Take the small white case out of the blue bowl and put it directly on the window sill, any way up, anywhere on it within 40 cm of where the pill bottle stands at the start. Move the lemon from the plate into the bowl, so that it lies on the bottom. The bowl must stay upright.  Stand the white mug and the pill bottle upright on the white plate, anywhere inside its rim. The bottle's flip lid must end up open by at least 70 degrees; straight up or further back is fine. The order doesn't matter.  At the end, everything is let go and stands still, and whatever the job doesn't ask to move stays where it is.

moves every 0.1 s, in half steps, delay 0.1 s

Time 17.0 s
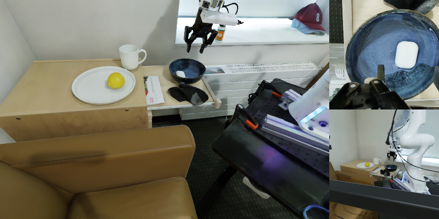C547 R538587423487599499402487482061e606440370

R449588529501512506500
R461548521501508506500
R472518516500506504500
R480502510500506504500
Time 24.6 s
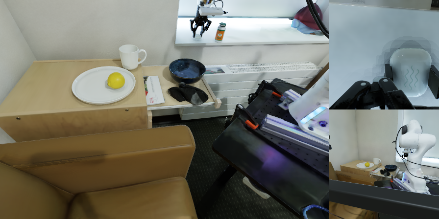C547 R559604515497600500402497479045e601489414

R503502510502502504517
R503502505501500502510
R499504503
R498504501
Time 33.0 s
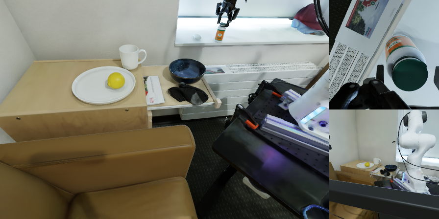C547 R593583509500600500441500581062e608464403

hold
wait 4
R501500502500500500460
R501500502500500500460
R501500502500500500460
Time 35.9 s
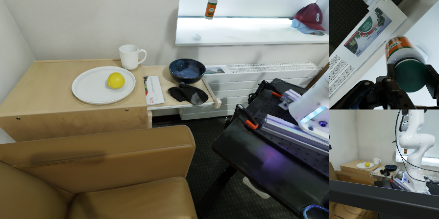C547 R560545486497600500418497557039e609445381

R395502364501458493490
R395500369504460494490
R393498374505460496490
R393498378505462496490
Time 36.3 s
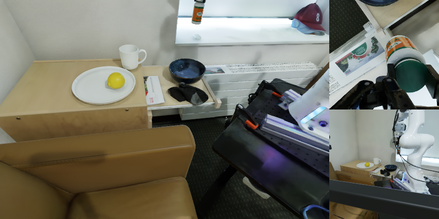C547 R542546468498600498409499541039e607442375

R392498381505466496490
R392500386505470497490
R390502386507474497490
R390504386507478497490
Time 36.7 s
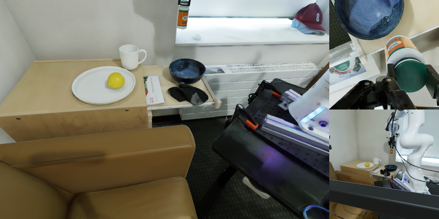C547 R520545446498600497402499521039e603441370

R390506386507478497490
R388508387507476497490
R384512392507472497490
R378514394507468497490
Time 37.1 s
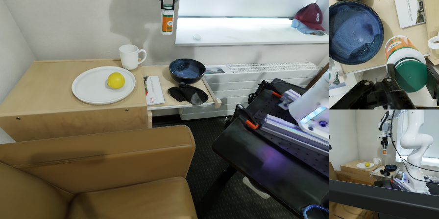C547 R504545428498600497400498508039e600441366

R375516396506466495490
R371518398506464495490
R371518398505462496490
R373518397504460494490
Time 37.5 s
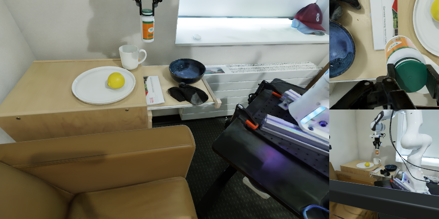C547 R485546409497600498401497489039e592444364

R375516396504458494490
R373516397505460493490
R370516396505462493490
R369538403505466493490
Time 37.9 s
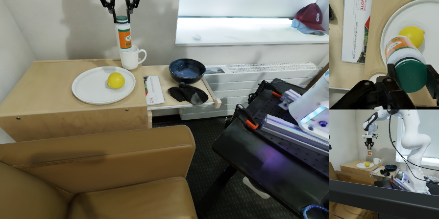C547 R464546387497600498406496467039e580453362

R368560410505470493490
R386608444505480493490
R404648471505488493490
R427668500505494493490
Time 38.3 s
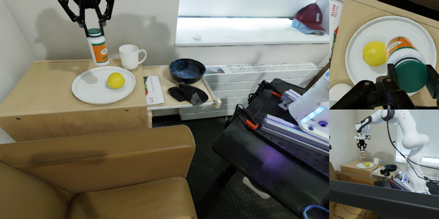C547 R448556373498600497411497455039e567467360

R442670517506498495490
R453632523508498498490
R459596520509498500490
R468550513512498501490
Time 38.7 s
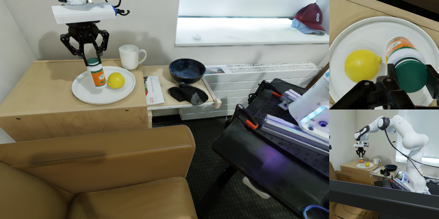C547 R443578374501600495410498455039e559482361

R475520508512498501490
R483506506512498501490
R489504505511498499490
R495508507511498499490
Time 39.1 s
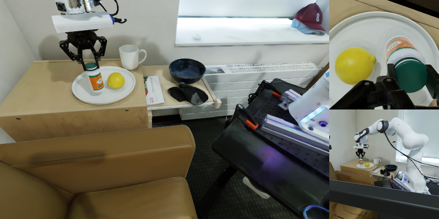C547 R440580374499600495411497455039e557486361

R496512506510498497490
R497512504508498498490
R498510501505500497490
R501504502
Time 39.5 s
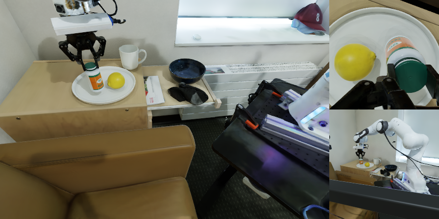C547 R440581375500600499411499454039e556487360

hold
R504498503
R505496502
R504498500
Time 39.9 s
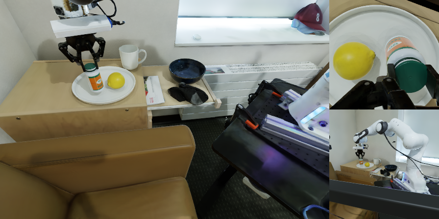C547 R439581375500600500411500454039e556488359

R504498498
hold
hold
hold
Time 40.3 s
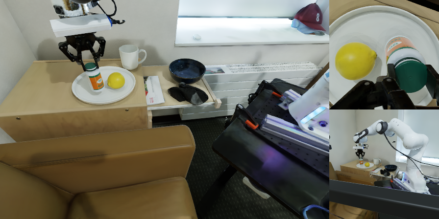C547 R440581375500600500411501455039e556488359

R500514496
R500526491
R499536489
R497542488
R492536488
R489528490
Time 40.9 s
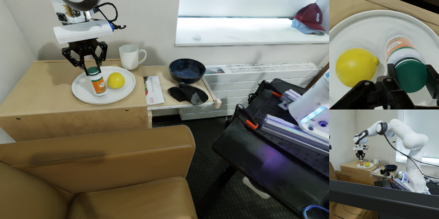C547 R441586374503600499411503455039e555490359

R486518494501498506490
R485512496502498508490
R484506499502498508490
R486504498501500506490
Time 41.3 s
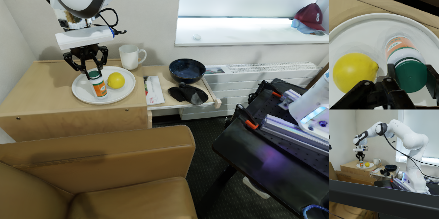C547 R441588374503600500411502455039e555491359

R488504497501500506519
R488504497501500506519
R488504497501500506519
R492504497500500504511
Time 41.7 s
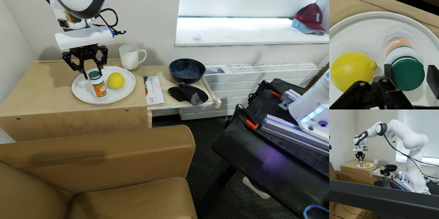C547 R440588374502600500411501455051e555491359

R496506497
R501506497
R502504499
hold
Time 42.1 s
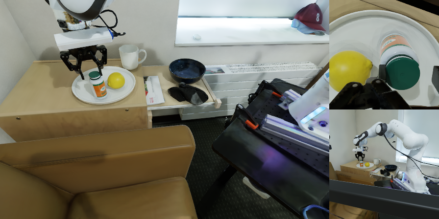C547 R439589373500600500411500455058e555492359

hold
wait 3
R503496501505502502500
R503496501511504504500
R505492502528508509500
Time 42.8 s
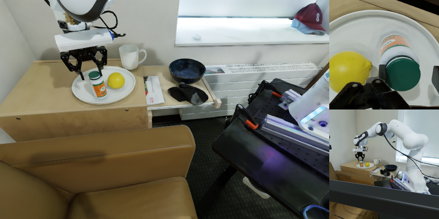C547 R439589373499600501411499455058e555491358

R512486501542512513500
R515480499555518518500
R523476498563522521500
R527474500563524521500
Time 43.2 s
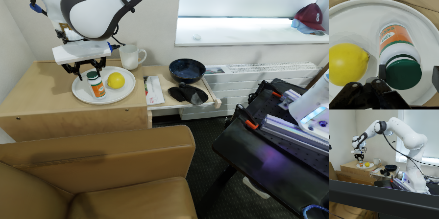C547 R437590374490596526407501463058e555486350

R529472504561522520500
R524474508545518516500
R519476513533512513500
R514478515518508509500
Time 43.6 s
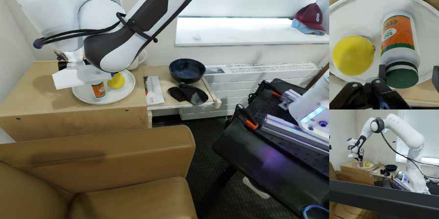C547 R439588372486584552404501472058e556482339

R510480517509504505500
R510482515
R508482512
R507484505
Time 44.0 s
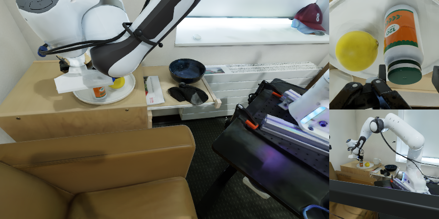C547 R440587374485582555403500474058e557481336

R506486504
R505488502
R505492502
R503496501
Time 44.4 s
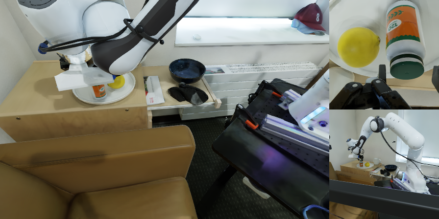C547 R441586374485582555403500474058e557480336

hold
hold
hold
hold
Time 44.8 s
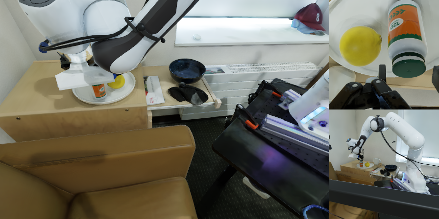C547 R441585374485582555403500474058e557479336

hold
R498502501500500500460
R497502499500500500460
R497502499500500500460
R497502499500500500460
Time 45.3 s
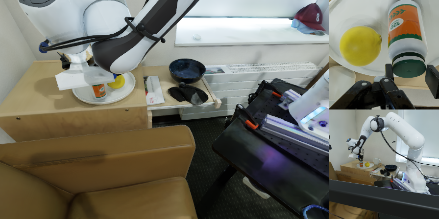C547 R441585374485582555403500474039e557479336

R497502499500500500461
R497502499500500500461
R497502499500500500461
hold
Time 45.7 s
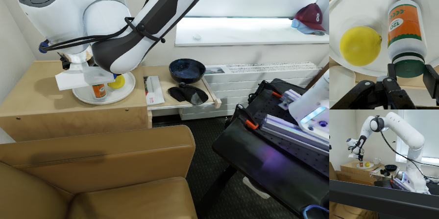C547 R441585374485582555403500474038e557479337

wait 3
R498502501495500503490
R498500501488500503490
R498500501475500508490
R502500504460500510490
R507500501445500511490
R513502500437500512490
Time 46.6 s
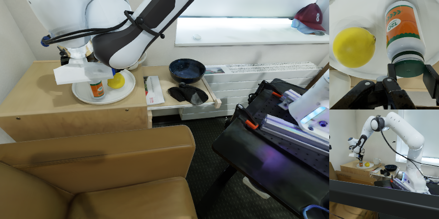C547 R439585375481587545404492474038e558477342

R517502498434498514490
R520502495434498514490
R521504492434498514490
R520504490434498514490
